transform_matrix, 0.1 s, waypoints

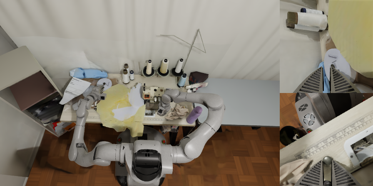R 424 -162 24, 1 -1 -100, 50 87 0, 18. L 633 381 124, 83 -16 -53, -52 11 -85, 15. Camera -161 46 1324, 52 0 -85, 3 -100 2
right matrix: -0.866 0.500 0.005 0.424 0.500 0.866 -0.007 -0.162 -0.008 -0.003 -1.000 0.024; gripper: 0.018
left matrix: -0.193 -0.519 0.832 0.633 -0.981 0.105 -0.162 0.381 -0.003 -0.848 -0.530 0.124; gripper: 0.015

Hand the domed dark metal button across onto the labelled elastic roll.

right matrix: -0.858 0.513 -0.001 0.422 0.513 0.858 0.002 -0.159 0.002 0.002 -1.000 0.039; gripper: 0.016
left matrix: -0.233 -0.509 0.829 0.604 -0.973 0.120 -0.199 0.337 0.002 -0.853 -0.522 0.130; gripper: 0.016
